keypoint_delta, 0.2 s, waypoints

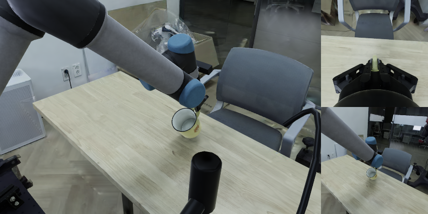R 128 557 880, 24 94 26, 74 0 -68, 15. Camera 689, 0 54 84, 100 0 0

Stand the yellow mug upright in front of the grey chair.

R516503517495507473472507494
